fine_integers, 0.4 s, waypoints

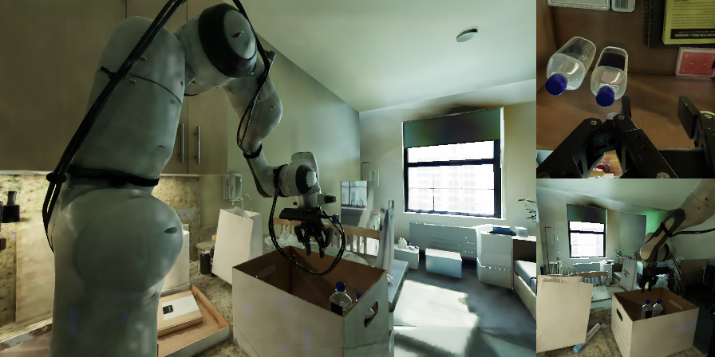R 590 -22 291, 14 -5 -99, 7 100 -4, 48. Camera -105 -336 541, 80 59 1, 59 -80 -1
59049,-2224,29107,1066,29941,-639,4764

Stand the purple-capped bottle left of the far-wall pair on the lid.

62830,-7483,25712,1542,29447,-274,4766
